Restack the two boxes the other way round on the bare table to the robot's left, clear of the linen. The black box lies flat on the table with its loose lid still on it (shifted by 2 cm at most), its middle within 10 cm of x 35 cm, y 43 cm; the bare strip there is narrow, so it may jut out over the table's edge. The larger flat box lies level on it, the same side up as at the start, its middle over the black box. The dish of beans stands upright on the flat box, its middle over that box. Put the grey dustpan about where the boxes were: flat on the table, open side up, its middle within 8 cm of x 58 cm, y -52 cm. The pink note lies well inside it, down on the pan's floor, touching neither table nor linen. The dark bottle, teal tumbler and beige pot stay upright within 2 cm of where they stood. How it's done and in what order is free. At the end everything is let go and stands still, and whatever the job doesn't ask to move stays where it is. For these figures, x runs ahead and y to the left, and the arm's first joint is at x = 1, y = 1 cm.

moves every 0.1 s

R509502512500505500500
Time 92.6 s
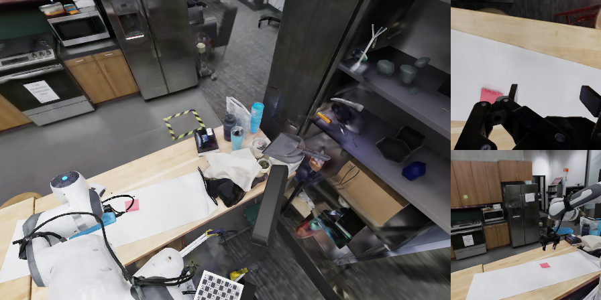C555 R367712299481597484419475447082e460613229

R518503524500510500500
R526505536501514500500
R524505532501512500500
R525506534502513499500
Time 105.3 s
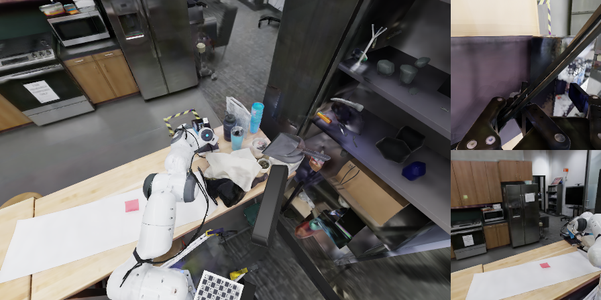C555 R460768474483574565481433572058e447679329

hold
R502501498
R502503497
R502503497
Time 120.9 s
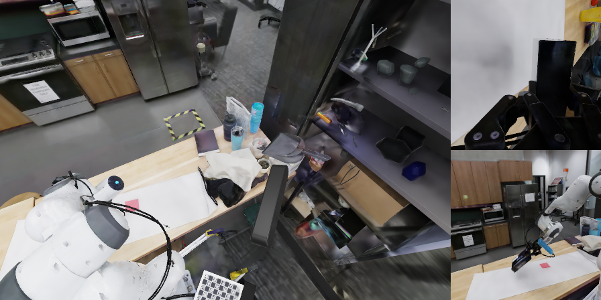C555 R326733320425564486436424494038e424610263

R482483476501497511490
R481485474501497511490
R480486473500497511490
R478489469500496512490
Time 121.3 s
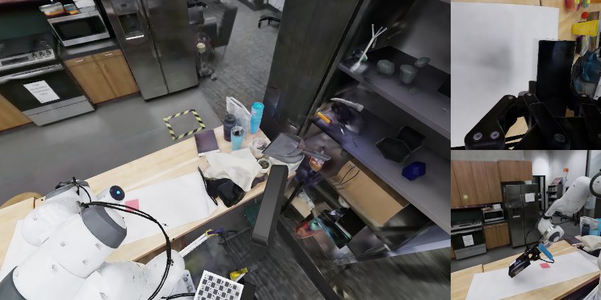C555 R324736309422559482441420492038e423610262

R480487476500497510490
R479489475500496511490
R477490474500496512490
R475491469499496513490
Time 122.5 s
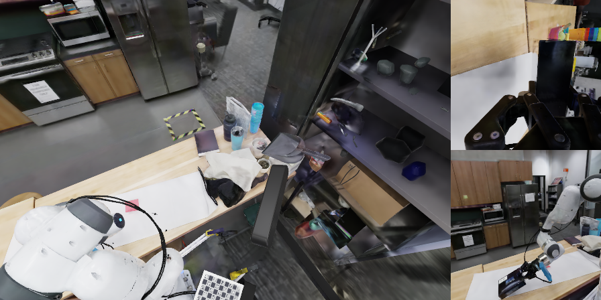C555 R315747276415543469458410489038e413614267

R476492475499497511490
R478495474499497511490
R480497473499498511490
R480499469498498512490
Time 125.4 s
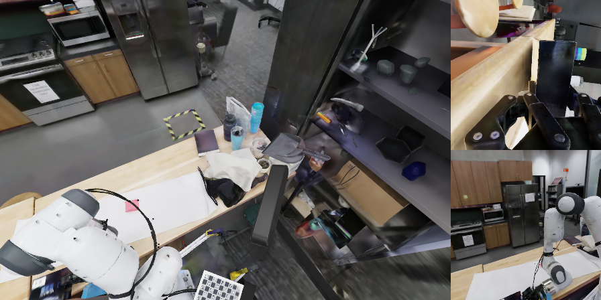C555 R317766248409525466476403491038e391631280

R500496501
R501496500
R501496499
R501496499
R501496499
R501496499
R501496500
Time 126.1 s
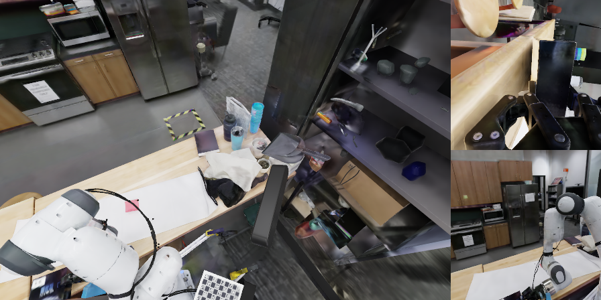C555 R317766248409525466476403491038e390631280

R501496500
R501496501
R501496501
R501496501
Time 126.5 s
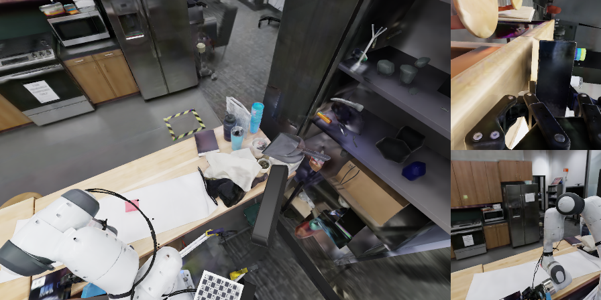C555 R316766248409525466476403492038e391631280

R501497501
R502498500
R502499500
R502500500
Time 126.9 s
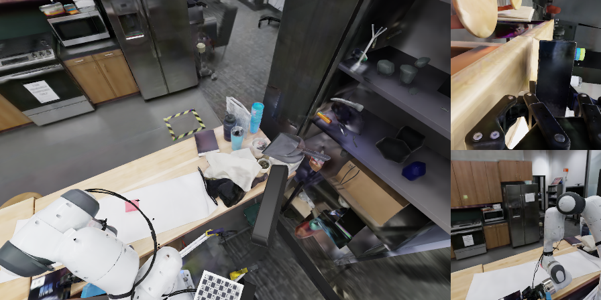C555 R317765248409525466477403492038e391631280

hold
hold
hold
hold
R498503500502501496522
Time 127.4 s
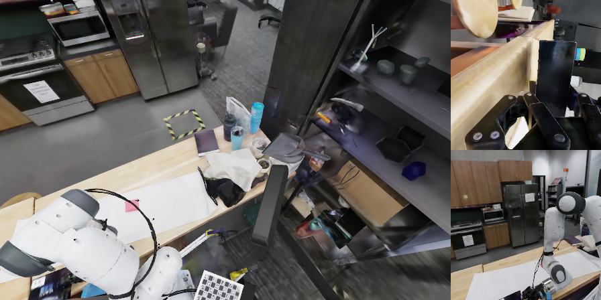C555 R317765248410525466476403491038e391630280

R497506500503501491522
R495509500505501487522
R493511499506501484516
R492513498507501482508
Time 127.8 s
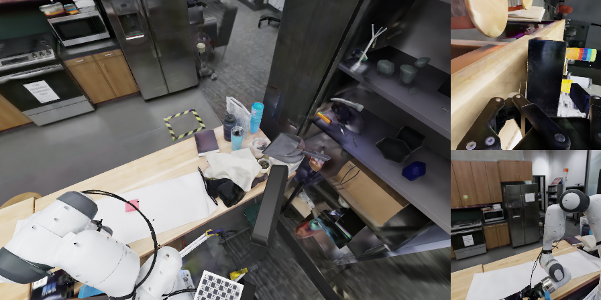C555 R317767249412535467467406488060e393627276

R492514497507501482500
R502512500505501486500
R512510503503501491500
R522509507502502494500
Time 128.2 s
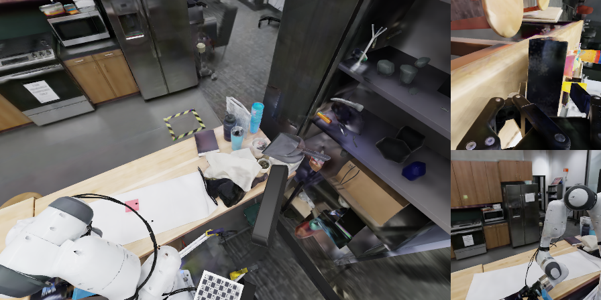C555 R317767249417545468458411484061e396623271

R530510510501502495500
R528500512502505491500
R523488513503507488500
R514472514505510483500
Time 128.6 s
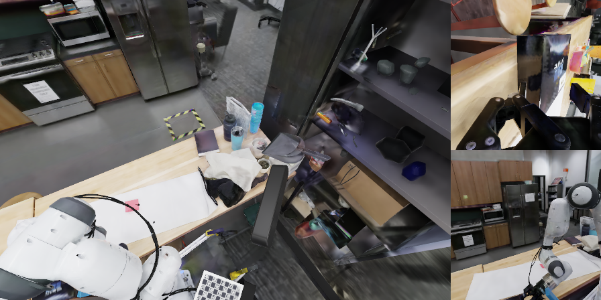C555 R323768253419551472451414485061e401620268

R508460513506512480500
R504445512507510477506
R502436512507508476506
R497428515507506475500
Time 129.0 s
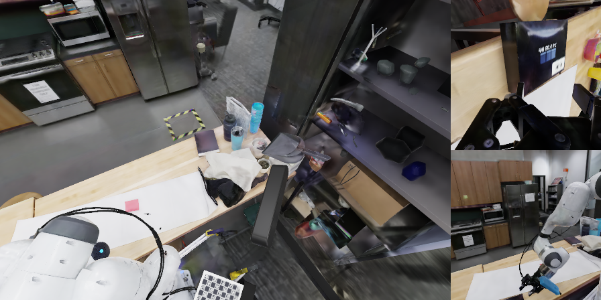C555 R325753258430569481433428485067e417611254

R494425519507505475500
R495447514506504481500e544493473
R497467510504504486500e527497485
R499483506503504490500e514499493
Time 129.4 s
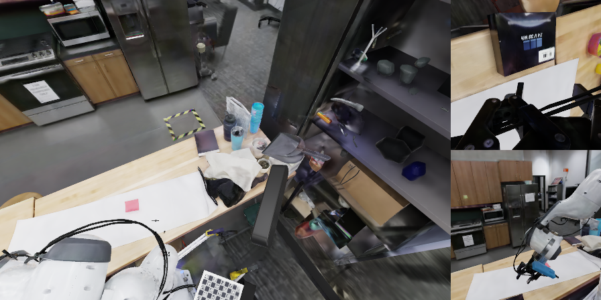C555 R322737262441579486423439483067e431608244

R502495503502503494500
R504505501501502496500
R505510501501501497500
R503510500501501497500
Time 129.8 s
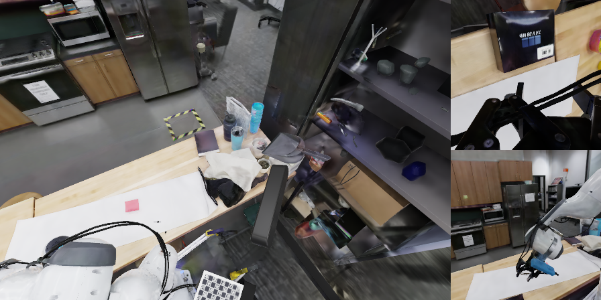C555 R323735263442581487421441484067e434608243

R501509499
R500508499
R499507499
R498506499
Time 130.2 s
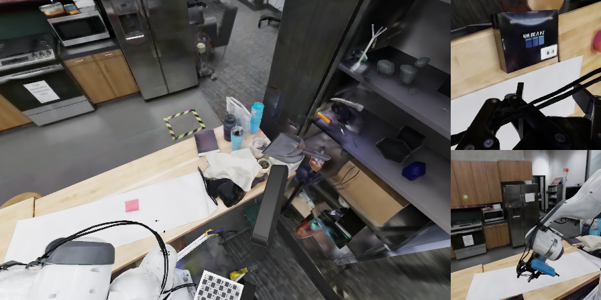C555 R324736262444582488420442484067e433608243

R497504500
R496501501
R495499501
R495498501
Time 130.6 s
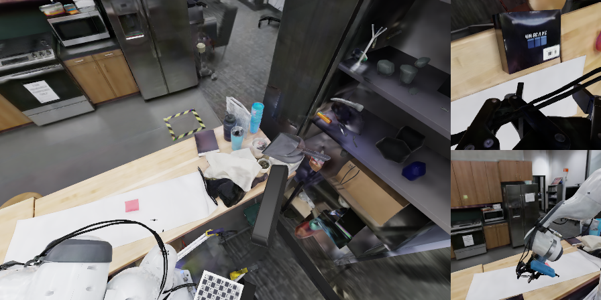C555 R324737262444582488419443484067e432608244

R497498500
hold
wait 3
R506498514500502500500
R512495528500504501500
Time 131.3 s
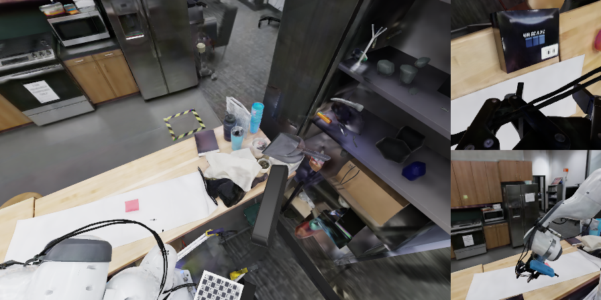C555 R323737264444582489419443485067e431608244

R517493540500506501500
R518493536500505501500
R521491535500505501500
R523490533499505501500
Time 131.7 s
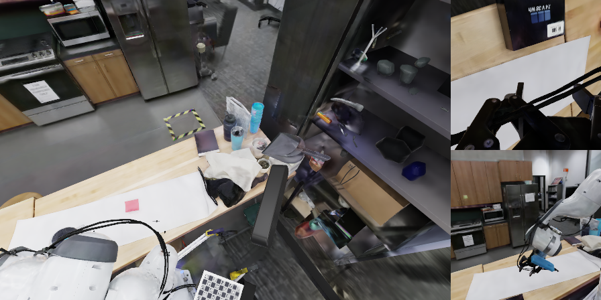C555 R326736276443582495418443489067e433608245

R525489536498505502500
R522490528497504502500
R523490529497504502500
R523489530497504502500
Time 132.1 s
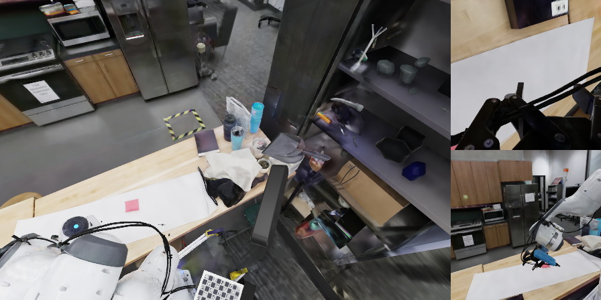C555 R331734288443582498418443494067e436608245

R525489534498505502500
R521490526497504502500
R522491527497504502500
R523491528497505502500
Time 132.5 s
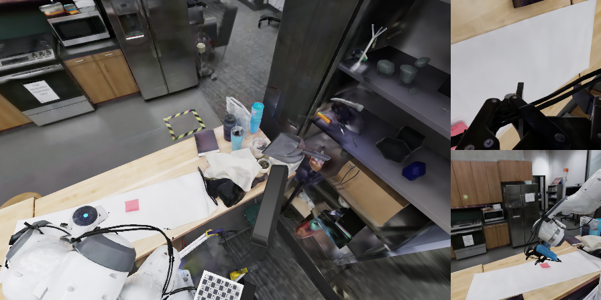C555 R335732299442581501419442498067e438607246

R526490533498506502500
R522491525498504502500
R523490525497504502500
R525490525497505502500
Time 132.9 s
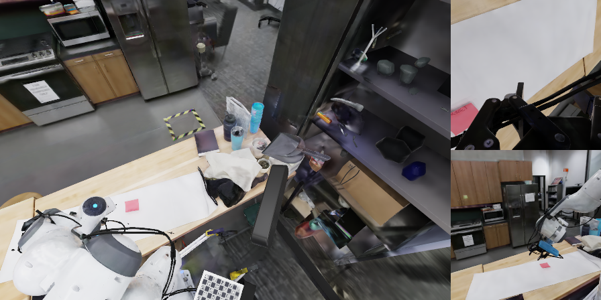C555 R340730310442581505419441503067e439607246

R527489530497506502500
R523490522498504502500
R524490522498504502500
R524489524498505503500
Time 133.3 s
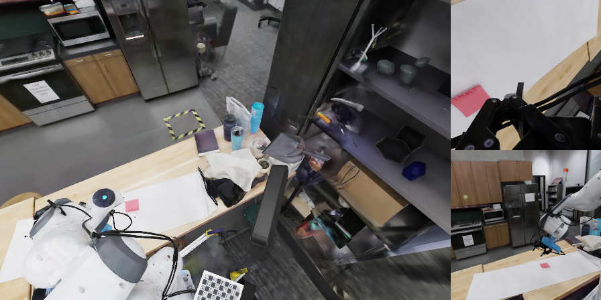C555 R347729320442581509420441508067e441607246

R527488528498506503500
R522490521498505503500
R523489522498505503500
R523488524498505503500
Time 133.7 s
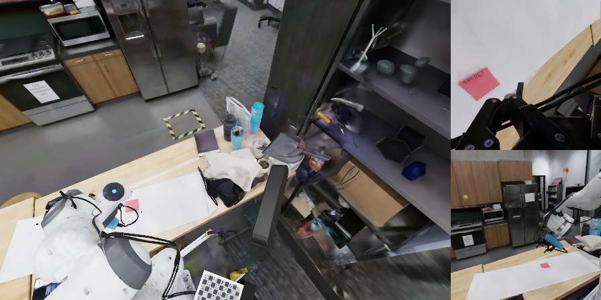C555 R354727329442580514421440514067e442608246

R527487529498506503500
R521488522498504503500
R523488522498505504500
R524487523498505504500
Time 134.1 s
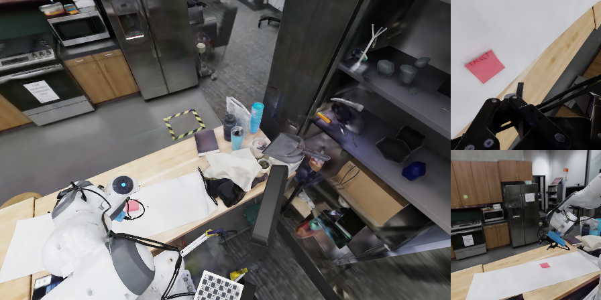C555 R361725338442579518423439519067e443608247

R528487527498506504500
R522488520498504503500
R524488521498505503500
R525488521499505503500
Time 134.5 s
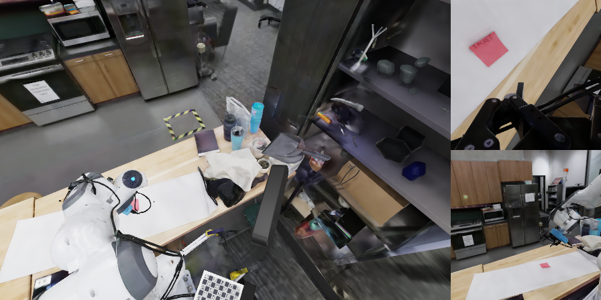C555 R369723347442579523425438524067e443608247

R529488525499506504500
R523490519498505504500
R525490520498505504500
R526490522499505503500
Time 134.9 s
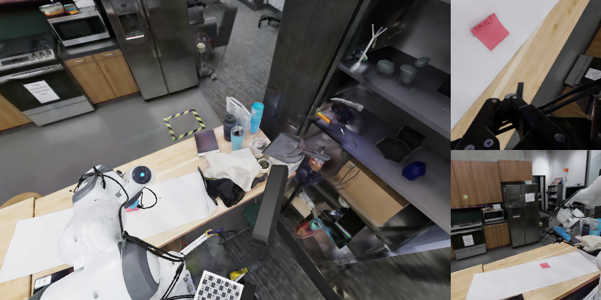C555 R377720355443577528428437529067e444608247

R530489526499506503500
R524492520499504503500
R525492521498504503500
R527493523498505503500
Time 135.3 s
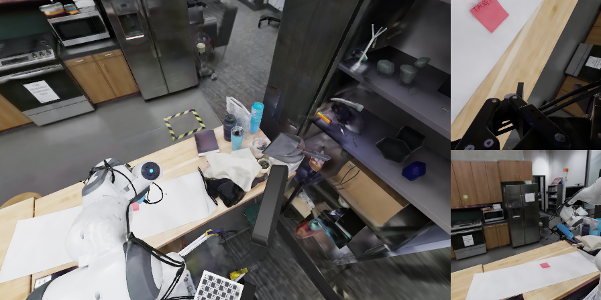C555 R386717363444576533432435534067e445608248

R531493527498506503500
R525494521498505503500
R526494522498505503500
R527494523499505502500
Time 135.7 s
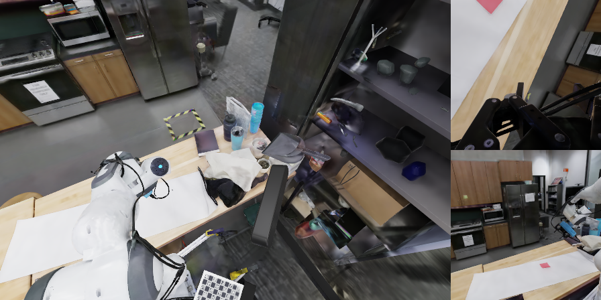C555 R395715371445575537436434538067e445608250

R531493527499506503500
R524494521499504503500
R526494523498504503500
R527495524498505502500
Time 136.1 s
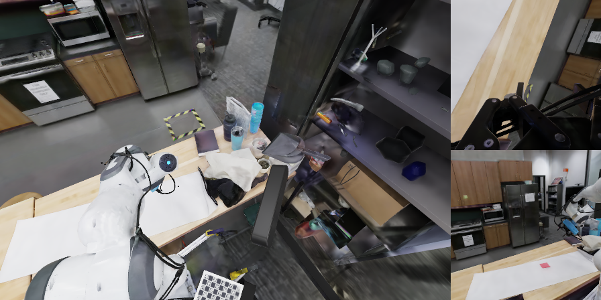C555 R404713378447574542439433543067e444608252

R531494528498506502500
R523496521498505502500
R524497522497506503500
R526498524496507502500
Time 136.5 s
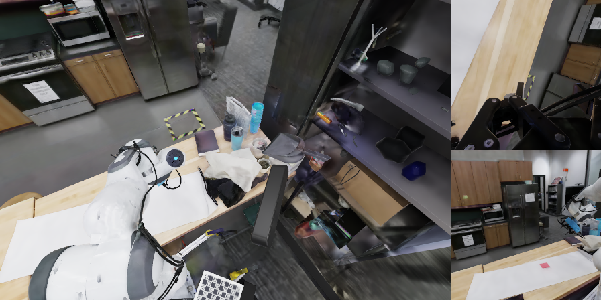C555 R413712386451574546443433547067e443608256

R530498527496508502500
R533500530495509502500
R534501532495510502500
R532503531494509501500
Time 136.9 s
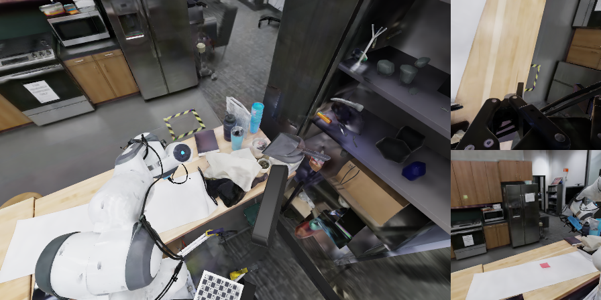C555 R424711395456575550449434554067e442609262

R532505531494510501500
R532507532493511500500
R530507529493510500500
R531509530492511500500
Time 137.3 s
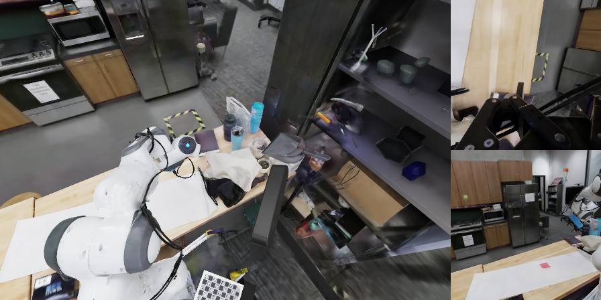C555 R434712403463578551454437563067e439610269

R533511531491512499500
R530511529491511499500
R531513529490512499500
R531515530489513499500
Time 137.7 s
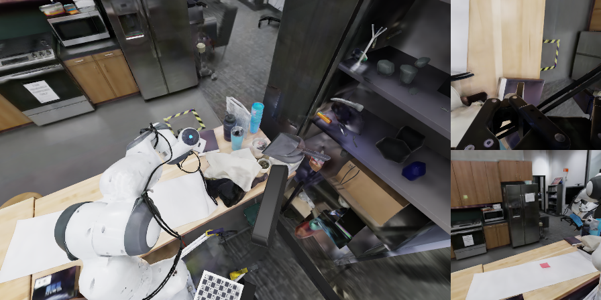C555 R444715412473582550461443572067e437613278

R528515527490512499500
R529517528489513498500
R531519528488514498500
R528518525488513498500
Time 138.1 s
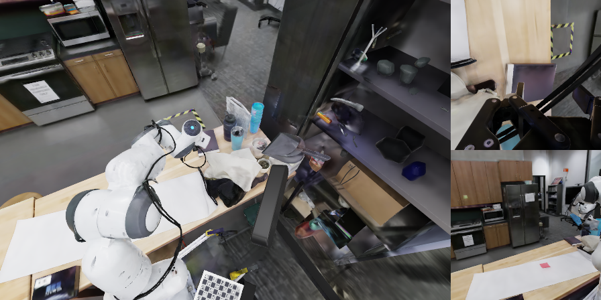C555 R453719420483587546470451582067e435617287

R529519527488514498500
R530520528487515497500
R527519526488513498500
R528520528487514497500
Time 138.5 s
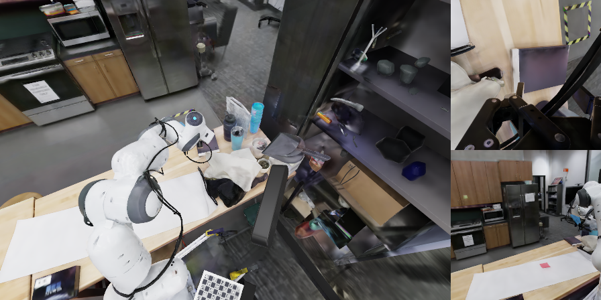C555 R462724427492592539480460590067e432624297

R528520527487514497500
R527518526488514497500
R520514519491510498500
R517512516492508498500
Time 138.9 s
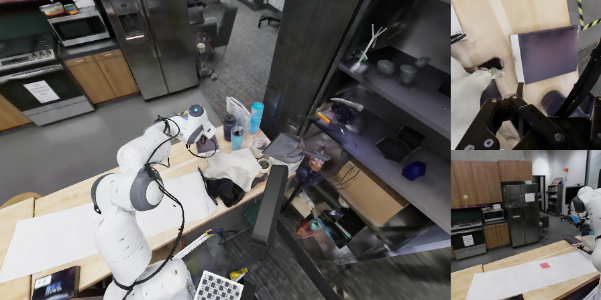C555 R469729434500595532490468594067e430632307

R516510513492507499500
R516508511492507500500
R515506509493507500500
R513506507494506500500
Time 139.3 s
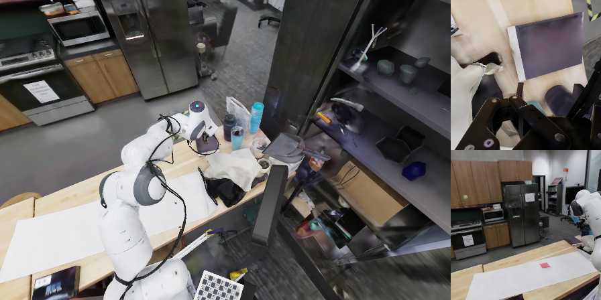C555 R473731437504596527495473596067e430638312

R511505506494505500500
R509505504494505500500
R509504504494505501500
R509504504495505501500
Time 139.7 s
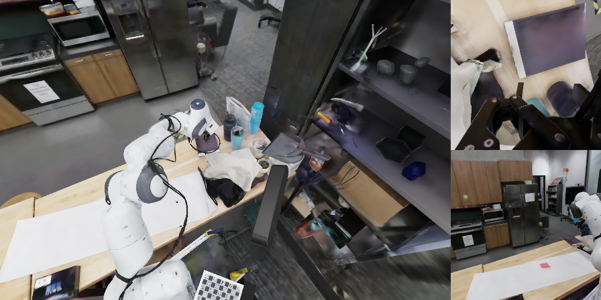C555 R475733440506597524499476597067e430642315

R508503502495504501500
R506502500496503501500
R504500498496502501500
R502499497497501502500
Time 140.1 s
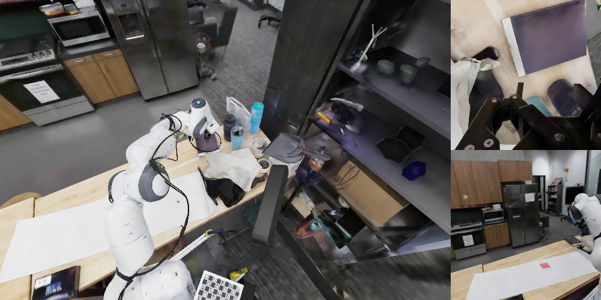C555 R476734441507597523500477597067e431644317

R502499496497501502500
R502499495497501502500
R502499496497501502500
R501499498
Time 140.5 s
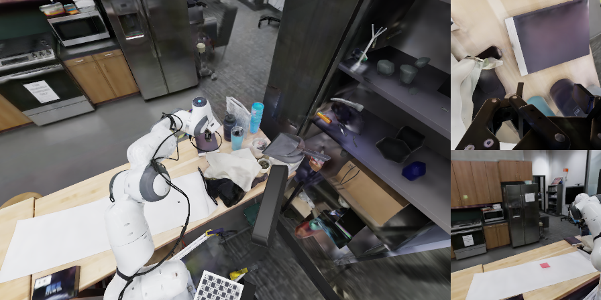C555 R477733440506598521501479598067e431644317

hold
R498501500
R497502500
R498502500
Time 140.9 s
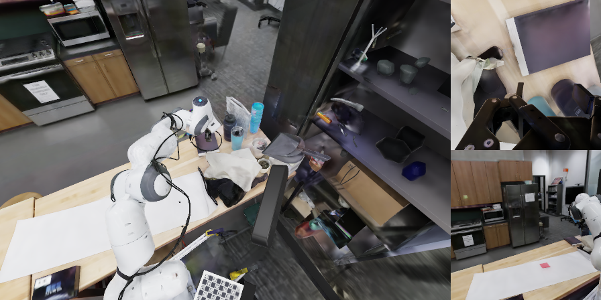C555 R477733440505598520502480598067e432645317

hold
hold
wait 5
R501514499500506496500
R503529498499513493500
